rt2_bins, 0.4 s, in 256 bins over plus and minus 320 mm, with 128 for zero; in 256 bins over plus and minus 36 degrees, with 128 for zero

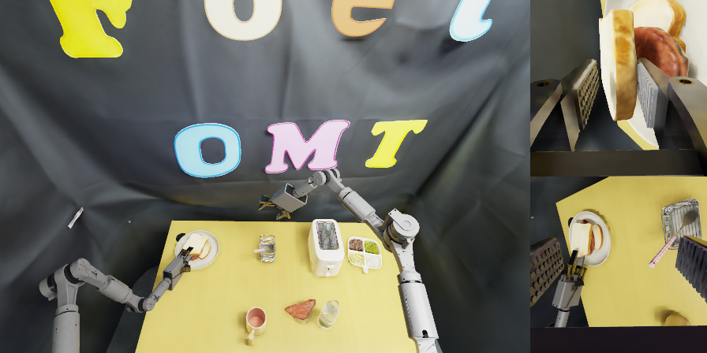R 652 -55 360, 21 48 -85, -17 -84 -51, 79. L 620 309 81, 88 -24 -41, -39 11 -91, 29. Camera -51 -6 1287, 70 -3 -71, -1 -100 3

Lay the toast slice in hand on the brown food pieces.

0 128 128 128 128 128 128 1 130 127 126 142 179 130 126
